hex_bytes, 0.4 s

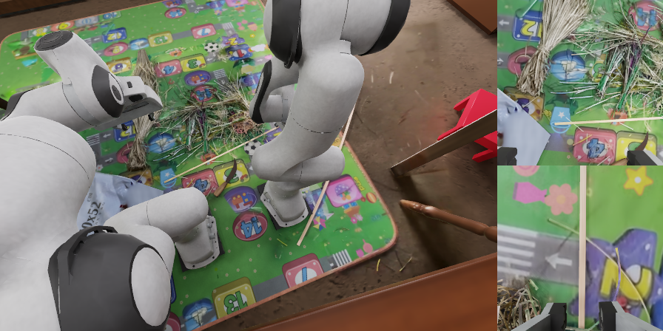R 122 790 542, 0 100 -1, 52 0 -85, 25. L -363 526 360, 0 100 4, 91 -2 41, 78. Camera 860, 0 93 37, 100 0 0

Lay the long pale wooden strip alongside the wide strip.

8187FE88180E80284BA8F800800800800800800008
